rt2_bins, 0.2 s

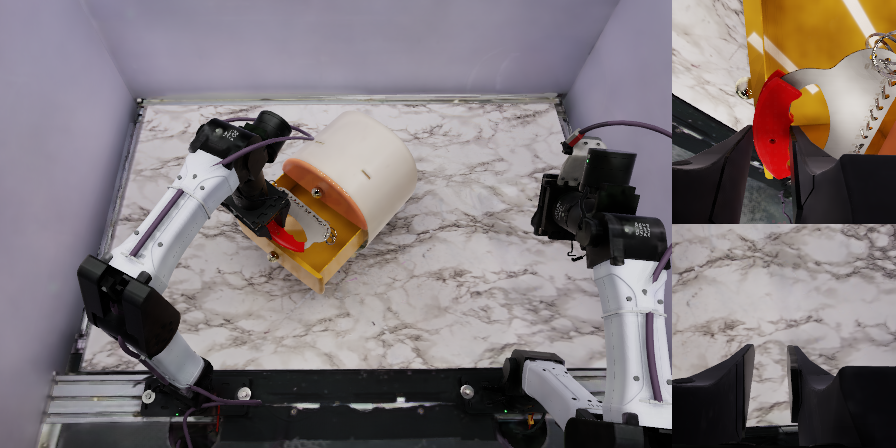R 250 -329 249, 69 -5 -72, -7 -100 0, 26. L 259 152 210, 16 4 -99, 74 -66 10, 30. Camera -164 38 965, 49 0 -87, -1 -100 0

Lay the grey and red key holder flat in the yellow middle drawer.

0 128 128 128 128 128 128 181 137 124 119 132 133 128 255
